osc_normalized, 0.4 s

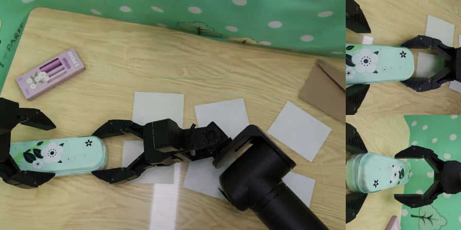R 277 178 15, -19 92 -34, 98 20 0, 71. L 269 262 34, 9 -49 -87, -98 -20 1, 92. Camera 150 3 766, 29 4 -96, 12 -99 0

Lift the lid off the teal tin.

[0.001, 0.000, 0.000, -0.001, -0.001, 0.001, 0.44, 0.186, 0.037, 0.246, 0.000, 0.000, 0.000, -0.70]
